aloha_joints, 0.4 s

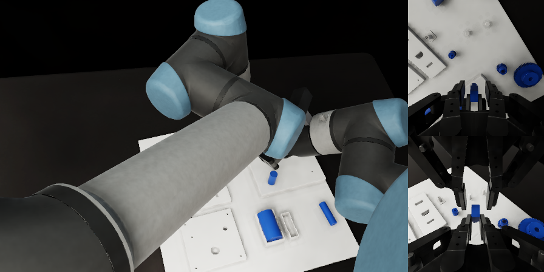R joints -200 -68 122 -149 -44 -82, 583 -124 92, 31 66 -68, 90 -43 0, 12. L joints -217 -57 85 -120 -100 -102, 601 -89 103, -8 -16 -98, 90 -43 0, 31. Camera 153 -10 755, 57 -1 -82, -2 -100 0
[-3.793, -0.999, 1.488, -2.091, -1.745, -1.773, 0.36, -3.484, -1.191, 2.124, -2.605, -0.760, -1.423, 0.14]

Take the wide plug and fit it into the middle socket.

[-3.792, -0.999, 1.494, -2.095, -1.746, -1.774, 0.37, -3.484, -1.191, 2.124, -2.605, -0.760, -1.423, 0.00]
